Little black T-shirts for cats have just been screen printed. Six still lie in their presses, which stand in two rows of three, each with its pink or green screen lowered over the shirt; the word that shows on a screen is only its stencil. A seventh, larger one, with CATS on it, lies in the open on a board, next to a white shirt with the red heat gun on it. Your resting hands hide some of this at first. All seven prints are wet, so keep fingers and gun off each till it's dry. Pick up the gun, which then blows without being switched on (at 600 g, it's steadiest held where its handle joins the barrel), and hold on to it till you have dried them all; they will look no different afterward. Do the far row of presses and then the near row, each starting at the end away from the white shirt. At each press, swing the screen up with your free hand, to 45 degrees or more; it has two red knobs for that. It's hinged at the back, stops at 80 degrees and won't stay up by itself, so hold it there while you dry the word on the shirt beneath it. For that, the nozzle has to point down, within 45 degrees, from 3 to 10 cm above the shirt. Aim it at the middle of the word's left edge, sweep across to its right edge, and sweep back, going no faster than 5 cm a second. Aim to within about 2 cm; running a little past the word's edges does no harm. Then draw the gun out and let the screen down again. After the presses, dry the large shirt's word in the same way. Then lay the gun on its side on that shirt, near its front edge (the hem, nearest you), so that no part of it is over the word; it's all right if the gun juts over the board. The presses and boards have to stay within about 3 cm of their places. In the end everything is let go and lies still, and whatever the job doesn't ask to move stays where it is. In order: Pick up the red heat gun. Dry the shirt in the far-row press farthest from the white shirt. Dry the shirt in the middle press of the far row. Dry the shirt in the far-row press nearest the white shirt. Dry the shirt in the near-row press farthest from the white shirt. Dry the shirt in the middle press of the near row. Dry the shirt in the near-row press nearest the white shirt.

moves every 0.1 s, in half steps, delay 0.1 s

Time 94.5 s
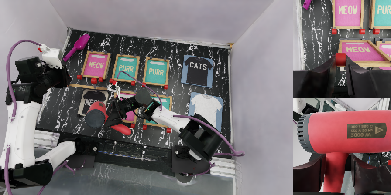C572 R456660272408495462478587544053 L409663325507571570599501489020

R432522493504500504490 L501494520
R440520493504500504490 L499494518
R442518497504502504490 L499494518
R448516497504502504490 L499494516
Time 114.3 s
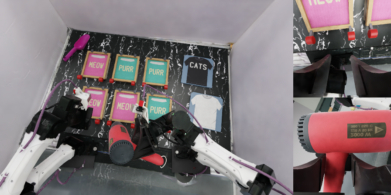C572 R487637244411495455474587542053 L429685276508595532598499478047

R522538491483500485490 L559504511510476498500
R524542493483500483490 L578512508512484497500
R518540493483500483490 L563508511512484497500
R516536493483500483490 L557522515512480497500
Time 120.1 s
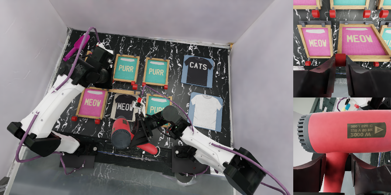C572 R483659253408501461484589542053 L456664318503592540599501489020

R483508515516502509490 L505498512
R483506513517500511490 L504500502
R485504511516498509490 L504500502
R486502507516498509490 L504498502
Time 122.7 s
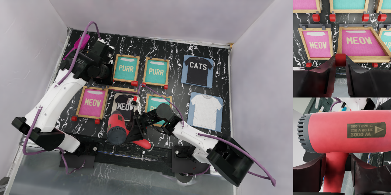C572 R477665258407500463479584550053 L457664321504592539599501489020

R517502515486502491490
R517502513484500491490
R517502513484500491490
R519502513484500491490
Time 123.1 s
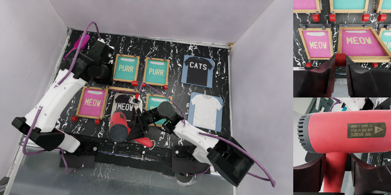C572 R479664260407500463481586548053 L457664321504592539599501489020

R519502515484502491490
R519502517484502491490
R519502515484502491490
R521502515484500491490
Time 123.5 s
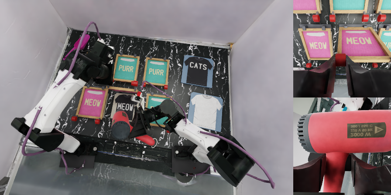C572 R481664262407500463483588545053 L457664322504592540599500489020

R521502513482500491490
R521502513482500491490
R521502513482502491490
R521502513484502491490
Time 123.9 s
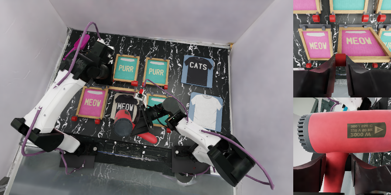C572 R483664264407500463484590541053 L457664322504592540599500489020

R521504513484502491490
R521504513482502491490
R521502513481502489490
R523502511481502489490
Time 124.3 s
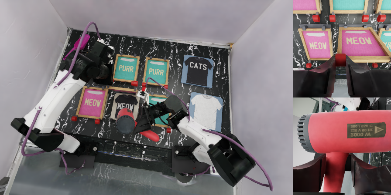C572 R486663267407501464486591538053 L457664322504592540599500489020

R523504513481502489490
R523504511479502489490
R523502511477502489490
R523502511477502489490
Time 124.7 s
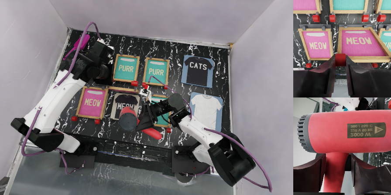C572 R489663269406501465487592536053 L457664322504592540599500489020

R518502507480502491490
R516502507482502491490
R516502507484502491490
R516504507484502491490
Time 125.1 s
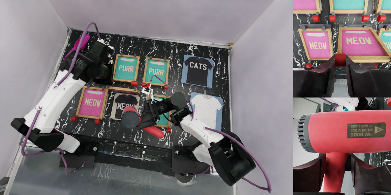C572 R491663270406501465489594533053 L457664322504592540599500489020

R519504511482504491490
R519504511480504491490
R516504507480504491490
R512506505482502491490
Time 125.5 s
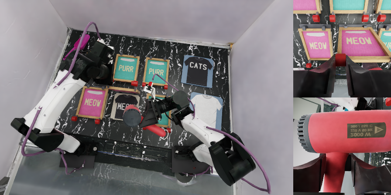C572 R493662272406501466490594532053 L457664321504592540599500489020

R508508502484502491490
R506508500484502491490
R504508502484504493490
R504508502484504493490
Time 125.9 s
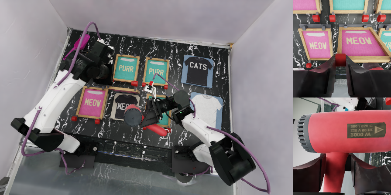C572 R493662272406501466490595531053 L457664321504592540599500489020

R504508502486504493490
R504508500488502493490
R504508498488502495490
R502504496492502496490
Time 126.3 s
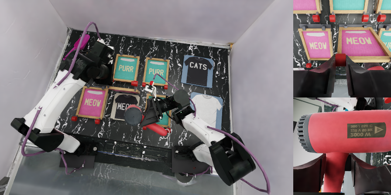C572 R494663273406502466492596526053 L457664321504592540599500489020

R502502496
R502502496
R502504498
R500506498
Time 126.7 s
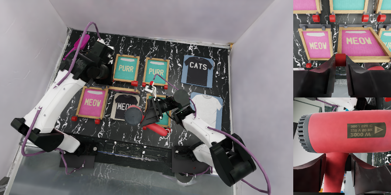C572 R494662272406502467493597525053 L457664321504592540599500489020

R500506500
hold
hold
hold
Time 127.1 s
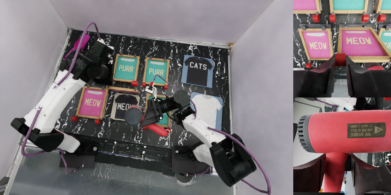C572 R494663272406502467494597524053 L457664321504592540599500489020

hold
R496500500504500502490
R492500498508500504490
R486500499512502505490
R484500497514502505490
R482498497518502507490
R482498495518500507490
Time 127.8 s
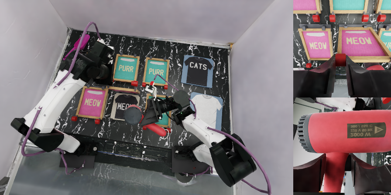C572 R493663273405502469494596526053 L457664321504592540599500489020

R480498491518500507490
R479496489518498507490
R477496485518498507490
R477496485518498507490
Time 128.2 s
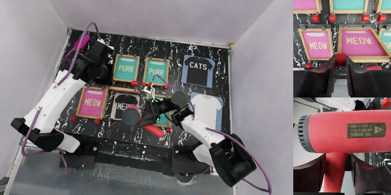C572 R490663272405502470492595531053 L457664321504592540599500489020

R477494485516498509490
R479494485516498509490
R479492485518498509490
R479494485518498509490
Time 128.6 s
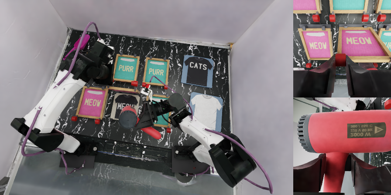C572 R488664270405501469491594533053 L457664321504592540599500489020

R479494485521498511490
R479492485521498511490
R479492485521498511490
R479492483523498511490
